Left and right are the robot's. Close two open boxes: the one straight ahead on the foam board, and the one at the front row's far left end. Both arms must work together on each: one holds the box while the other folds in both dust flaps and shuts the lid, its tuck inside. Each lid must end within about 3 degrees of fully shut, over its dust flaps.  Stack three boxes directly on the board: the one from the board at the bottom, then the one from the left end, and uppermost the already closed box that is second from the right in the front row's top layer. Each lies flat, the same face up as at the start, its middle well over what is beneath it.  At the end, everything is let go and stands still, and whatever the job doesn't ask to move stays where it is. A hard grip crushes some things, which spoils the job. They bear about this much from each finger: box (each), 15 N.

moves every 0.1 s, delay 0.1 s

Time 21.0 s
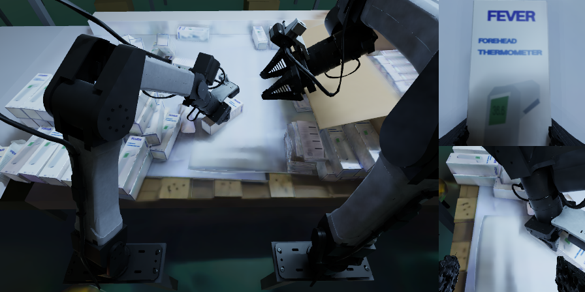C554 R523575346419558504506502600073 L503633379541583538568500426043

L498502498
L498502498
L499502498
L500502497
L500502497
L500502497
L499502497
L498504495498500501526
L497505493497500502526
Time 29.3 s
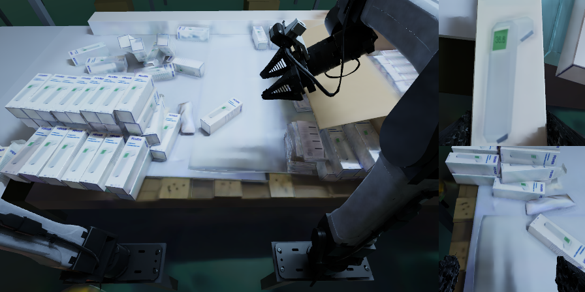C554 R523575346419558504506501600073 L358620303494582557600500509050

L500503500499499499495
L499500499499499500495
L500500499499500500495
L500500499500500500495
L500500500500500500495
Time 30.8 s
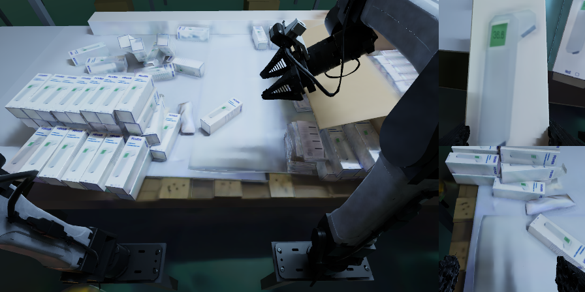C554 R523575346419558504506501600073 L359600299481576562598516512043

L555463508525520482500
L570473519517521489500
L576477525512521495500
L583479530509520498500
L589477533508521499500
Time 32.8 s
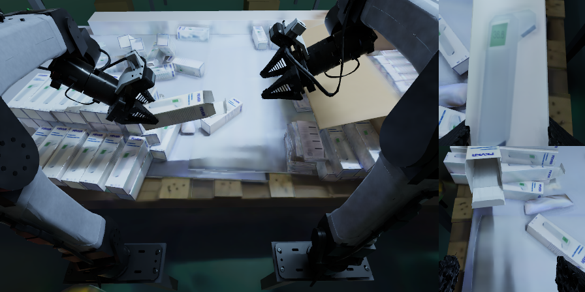C554 R523576347419558505507501600073 L466593341572570502504499400043

R472515518503503500500 L525512537501511501500
R467514516504502500500 L512500520502505500500
R467512515504502500500 L504493510502502500500
R470509511504502501500 L500492503
R471507508504502501500 L500492502
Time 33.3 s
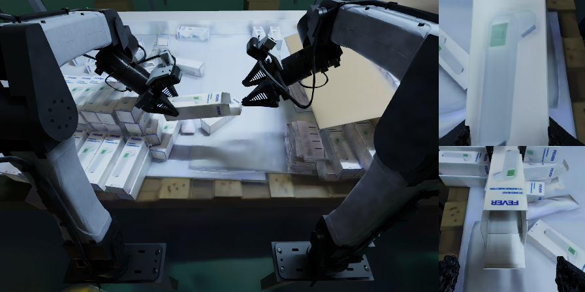C554 R513585350419559504507504600073 L474600353569572493492498400043

R477504503504501501500 L501493501
R482501499504499500500 L501492501
R490495501504500500500 L501493500
R494492502505500500500 L501496498
R497492502505501501500 L501498496
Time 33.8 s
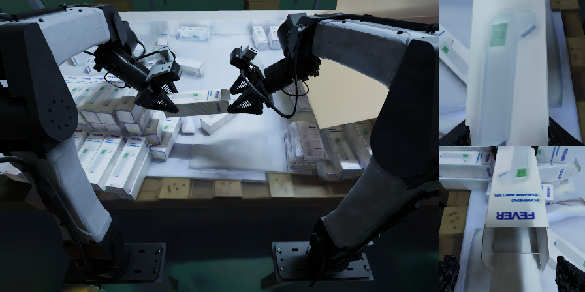C554 R506590349419559502506506600073 L474598354569572495492501400043

R497492502505500501500 L501499496
R497492501504500501500 L501499498
R497491502504500501500
R497492502504500501500
R498494501503500500500
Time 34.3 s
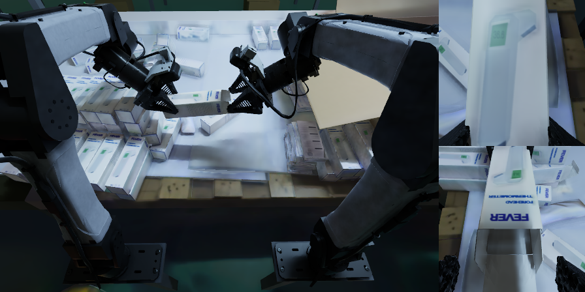C554 R505589350419559503507504600073 L474598353569572493492499400043

R499497501
hold
hold
hold
R499502502501500500490
R497504503502499501491
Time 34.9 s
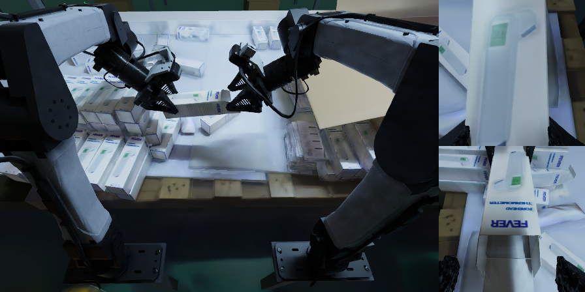C554 R505588350419559504507502600071 L474598353569572493491499400043

R497504503502499501483
R498505501500499500487
R499505500499500500477
R499505500499500500483
R498505500499500500476
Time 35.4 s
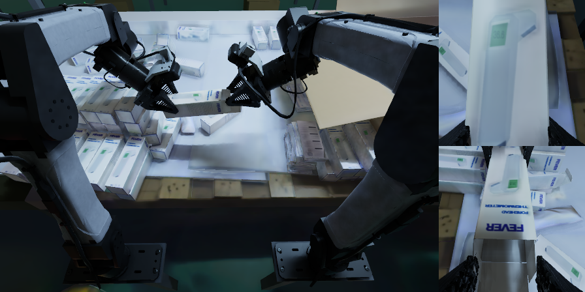C554 R504587351419558506507499600041 L474598353570571493491499400043

R498505500499500500484
R496506500498500500485
R494506500498500500492
R494506499498500500495
R495507499
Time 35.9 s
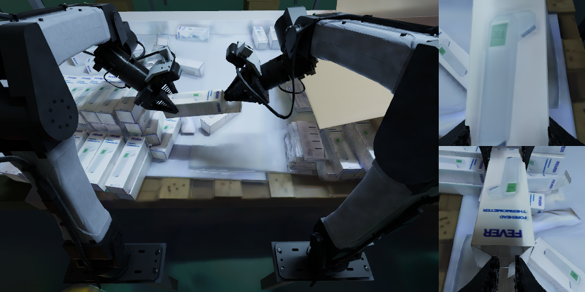C554 R503587351419558506506498600014 L474598353570571493491499400043

R498507495497499499500
R501508492497498499500
R514503488497496499495
R526499484496495499495
R536495488498496500500
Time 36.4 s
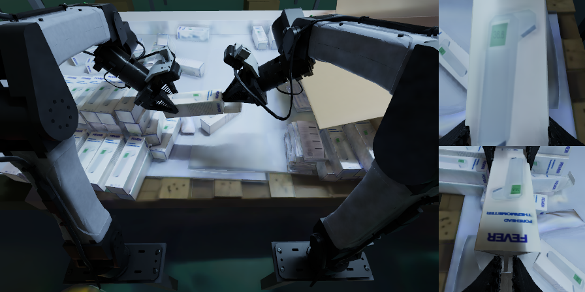C554 R503588349419559504504499600010 L474598353570571493491499400043

R542489496500499501500
R532495502502500503500
R520504504501500503500
R507511502499499504500
R501517501497500504500
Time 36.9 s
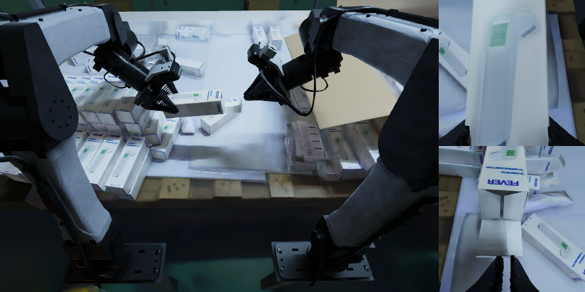C554 R516587351421561508506495600008 L474598353570572493491499400043

R495517500496500504500
R491513501496501504500
R488507500496500504500
R487505498495499504500
R490503497496498504500
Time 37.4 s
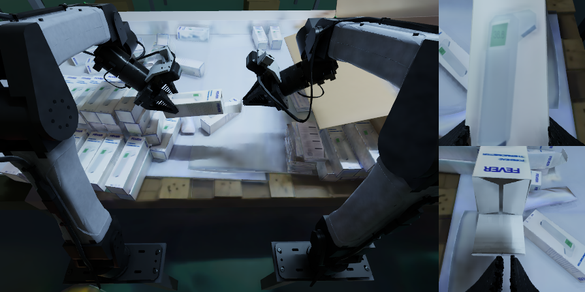C554 R514591351421561508507496600008 L474598353570571493491499400043

R494504497496499504500
R497504498496500504500
R497504498496500504500
R497503498496499503500
R497502498496499503500
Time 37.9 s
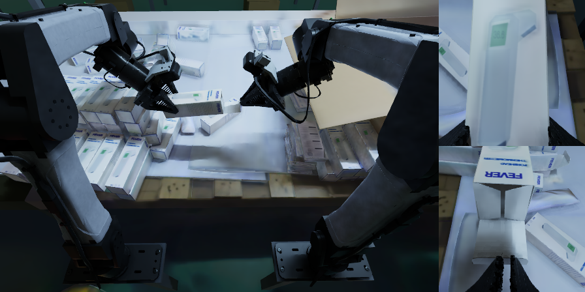C554 R513592350421560507507497600008 L474598353570571493491499400043

R497502498496499503500
R497502498497499503500
R498502499497499502500
R499502499
hold
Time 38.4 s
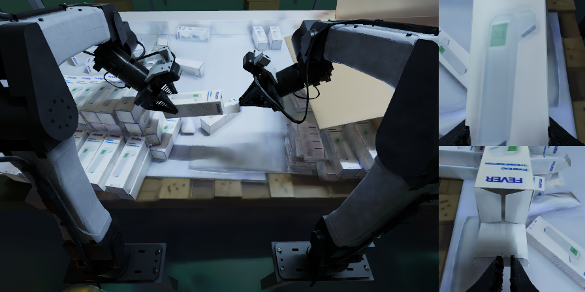C554 R513592350419558506506499600008 L473598353569572493491499400043

hold
L502498500
L502498500
R506501497501499500500 L502498500
R511502496502498500500 L502499500
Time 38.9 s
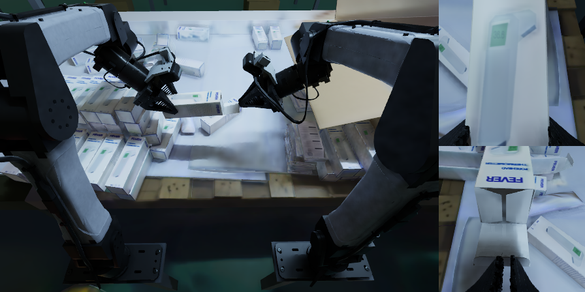C554 R512592350419558505506500600008 L473599353568573493491499400043

R514509499503499500500 L502499500
R516518503 L501499500
R512525505502501500500 L498501499
R508529505500503500500 L497503499
R497522503500503500500 L497503500
